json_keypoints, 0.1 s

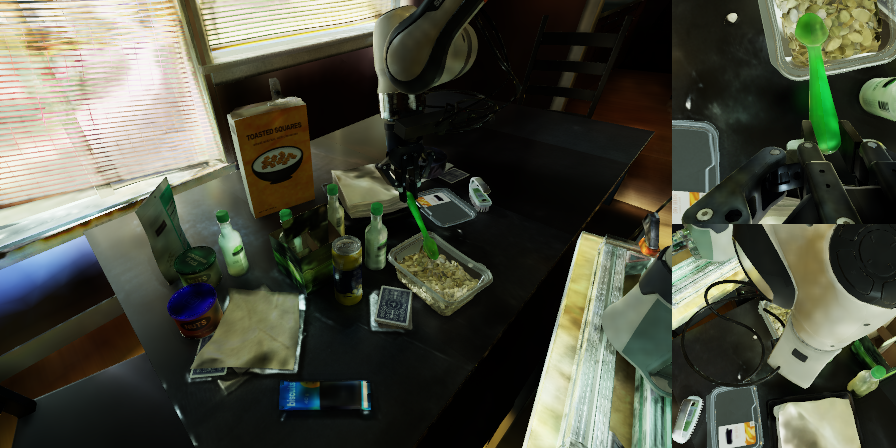R 454 -82 150, -22 9 -97, 50 87 -3, 22. Camera 197 499 544, 50 -62 -60, -80 -60 -5
{"arm": {"points": [480.4, -93.3, 266.4, 443.3, -100.6, 150.6, 464.4, -64.0, 149.2]}}

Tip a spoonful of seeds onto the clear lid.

{"arm": {"points": [482.4, -94.5, 262.6, 449.7, -96.0, 146.7, 459.4, -78.5, 145.5]}}
